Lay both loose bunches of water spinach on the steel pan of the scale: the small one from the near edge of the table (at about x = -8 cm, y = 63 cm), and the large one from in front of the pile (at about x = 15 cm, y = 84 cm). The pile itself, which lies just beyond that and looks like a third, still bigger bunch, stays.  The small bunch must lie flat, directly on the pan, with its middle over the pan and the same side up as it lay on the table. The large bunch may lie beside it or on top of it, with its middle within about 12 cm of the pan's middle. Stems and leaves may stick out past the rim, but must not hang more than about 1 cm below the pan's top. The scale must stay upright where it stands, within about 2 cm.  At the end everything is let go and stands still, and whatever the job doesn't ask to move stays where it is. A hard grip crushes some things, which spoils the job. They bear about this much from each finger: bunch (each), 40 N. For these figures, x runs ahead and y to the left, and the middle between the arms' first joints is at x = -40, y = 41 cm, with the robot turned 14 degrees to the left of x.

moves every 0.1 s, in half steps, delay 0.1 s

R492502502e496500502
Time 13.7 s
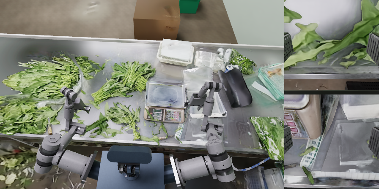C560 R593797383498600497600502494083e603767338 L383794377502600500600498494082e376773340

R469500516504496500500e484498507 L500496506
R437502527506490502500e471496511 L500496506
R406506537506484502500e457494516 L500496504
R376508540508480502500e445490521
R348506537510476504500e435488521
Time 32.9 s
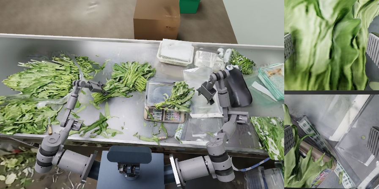C560 R612776395517598511555500416080e633741343 L420818444552579532555498416081e370767346

L514520509500500500490
L515520511500500500494
L514518509
L514518507
L514520509
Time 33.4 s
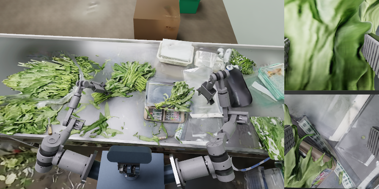C560 R612776395517598511555500416080e633741343 L424823446552579532555498416070e373767347

L512518507
L510512506
L508510504
L504504502500500500495
L500500500500500500495
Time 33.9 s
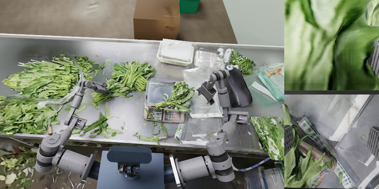C560 R612776395517598511555500416080e633741343 L426827448552579532555498416070e376766348

L500500500500500500490
L500500500500500500490
L500500500500500500490
L500500502500500500490
L500500500500500500490
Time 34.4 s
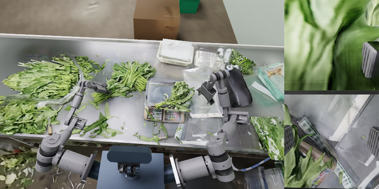C560 R612776395517598511555500416080e633741343 L426827448552579532555498416050e376766348

L500498500500500500490
L500500500500500500490
L500500500500500500490
L500500500500500500490
L500500500500500500490
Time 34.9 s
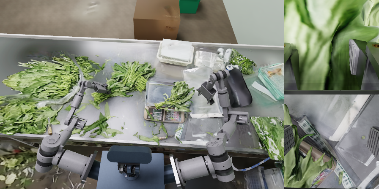C560 R612776395517598511555500416080e633741343 L427827448552579532554499416033e376766348

L500500500500500500495
L500500500500500500495
L500496500500500500495
L500492500500500500505
L496486494
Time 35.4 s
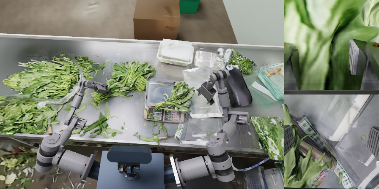C560 R612776395517598511555500416080e633741343 L426827448552579532554499416032e375766348

L491480488
L487478487
L489480488
L494478492
L496474494
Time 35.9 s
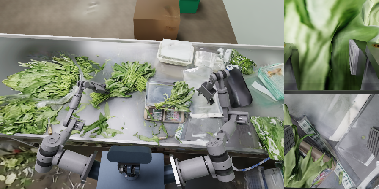C560 R612776395517598511555500416080e633741343 L424822444552580532554498416033e373767346

L496470496
L496470496
L498472496
L498472496
L498482498
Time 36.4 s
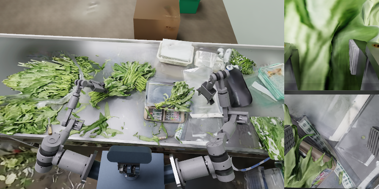C560 R612776395517598511555500416080e633741343 L423814443552580532554498416033e371767347

L498480500
L500474500
L500470502
L500470502
L500468502
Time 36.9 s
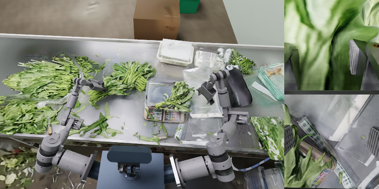C560 R612776395517598511555500416080e633741343 L423808443551580532554498416033e370765348

L500468502
L500472502
L500472502
L502470500
L500470500
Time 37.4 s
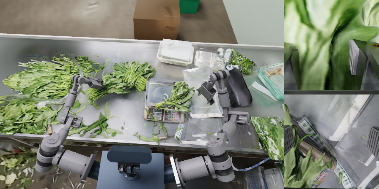C560 R612776395517598511555500416080e633741343 L423801443551580532554498416033e369763350

L500468502
L500468502
L502476502
L500476502
L500472500
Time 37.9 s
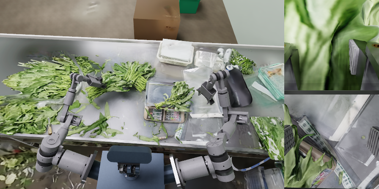C560 R612776395517598511555500416080e633741343 L423794443551580532554498416033e369761352

L500470502
L500482502
L500492502
hold
hold
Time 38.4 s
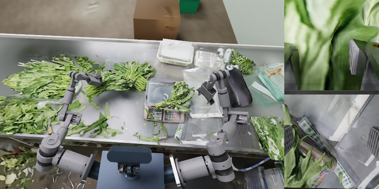C560 R612776395517598511555500416080e633741343 L423791443551580532554499416033e370759354

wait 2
L508498500e504498502
L530498501498498500500e512494507
L558494499494498498500e525488517
L586490498492498498500e539480524
L610486497490496500500e549474530
L628482494490496500500e560466533
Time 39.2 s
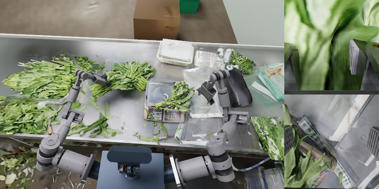C560 R612776395517598511555500416080e633741343 L439789443551581528558493419033e377755358

L638480487492496500500e568462531
L647478483492494502500e576456532
L651476477492492504500e582446532
L645474473494488506500e585442526
L641472473498486508500e589436522
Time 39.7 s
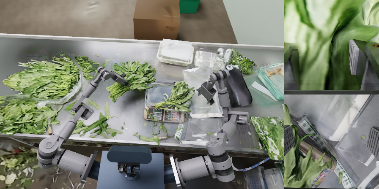C560 R612776395517598511555500416080e633741343 L477784438546585526566487426033e396743365

L633470474500486508500e589434516
L623468474504484508500e589432510
L611466479508482508500e584434502
L599464483510482506500e582436496
L585462486512482503500e574438490
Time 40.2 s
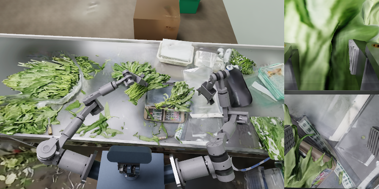C560 R612776395517598511555500416080e633741343 L508776432536586536578493438032e417727367

L576460488514482501500e567444487
L564462493514484501500e559450485
L552464495514486499500e551458483
L542466498512488497500e539466486
L530476501508492500500e529476489
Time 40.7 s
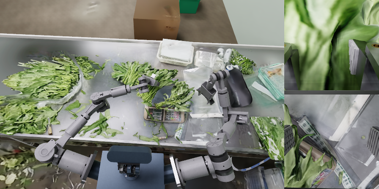C560 R612776395517598511555500416080e633741343 L524767430530581550587499451032e431716364

L516486501506496500500e518486493
L506494500e504496498
hold
hold
hold
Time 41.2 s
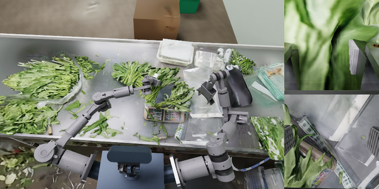C560 R612776395517598511555500416080e633741343 L526765430529580553588500453032e434714363

hold
L500512500
L500524500
L500530500
L500530500
L500522500e494492504
L498522500e494490506
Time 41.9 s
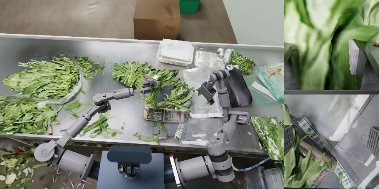C560 R612776395517598511555500416080e633741343 L526772429529580552588499453033e434717363

L496522504
L498528502
L500530498
L500530498
L500530500e498498502
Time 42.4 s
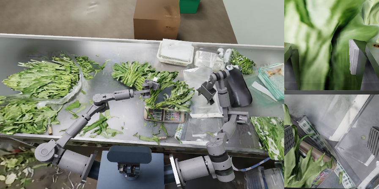C560 R612776395517598511555500416080e633741343 L526777430529580553588500453032e433718363

L498530500e498496502
L496516504
L498518500
L500524500
L500530500
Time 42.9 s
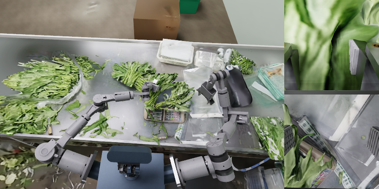C560 R612776395517598511555500416080e633741343 L525784430529580553588500453032e433719363

L500530498e502500498
L500530500e502496500
L498526502
L498522502
L498524500
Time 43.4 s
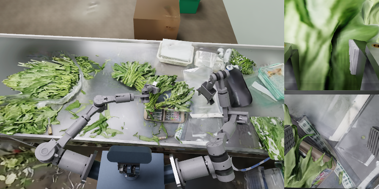C560 R612776395517598511555500416080e633741343 L526791430529580553588500453032e433721362

L500528500
L498530500
L498522498e502496500
L500516500e504490500
L498510504
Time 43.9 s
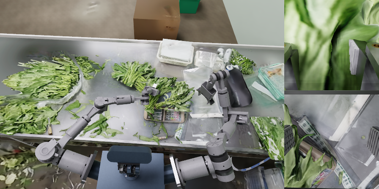C560 R612776395517598511555500416080e633741343 L526797430529579553588500452033e434723361

L500508500500500500539
L500504500500500500539
L500502500500500500529
L500502498500500500510
L498502500
